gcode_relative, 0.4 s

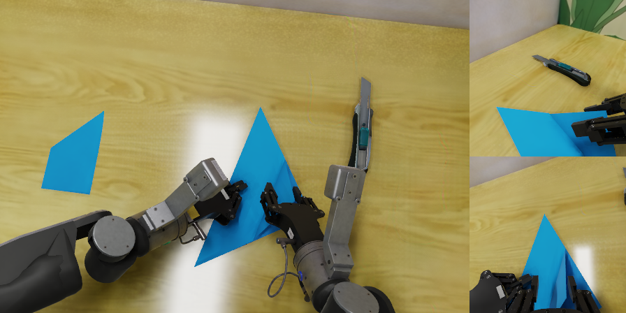R 348 -28 57, 69 33 -65, 5 -91 -40, 39. L 361 42 11, 53 -63 -57, -77 -64 -1, 0. Camera 163 26 981, 25 3 -97, 12 -99 0

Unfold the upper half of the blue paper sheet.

T1 G91 G1 X-5.6 Y-7.5 Z-1.3 A7.5 B0.6 C-11.1 S21.4
